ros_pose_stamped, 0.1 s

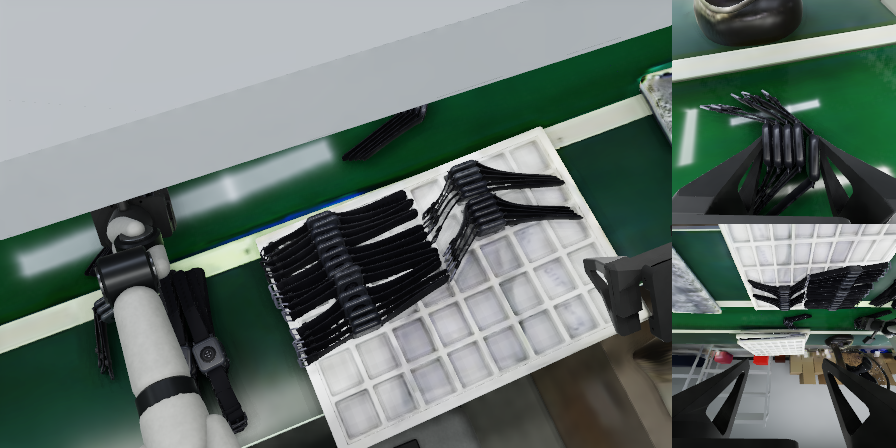R 281 -244 357, 58 0 -81, -2 100 -1, 89. L 654 237 21, 71 -12 -69, -17 -99 -1, 60. Camera 225 71 891, 31 -11 -94, -34 -94 0
right_pose: {position: {x: 0.2815, y: -0.2437, z: 0.3573}, orientation: {x: -0.011, y: 0.952, z: -0.002, w: 0.306}}
right_gripper: {position: 0.0892}
left_pose: {position: {x: 0.6540, y: 0.2372, z: 0.0205}, orientation: {x: 0.916, y: -0.079, z: 0.391, w: 0.030}}
left_gripper: {position: 0.0600}

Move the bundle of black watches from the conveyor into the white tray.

left_pose: {position: {x: 0.6537, y: 0.2363, z: 0.0201}, orientation: {x: 0.916, y: -0.079, z: 0.391, w: 0.030}}
left_gripper: {position: 0.0495}
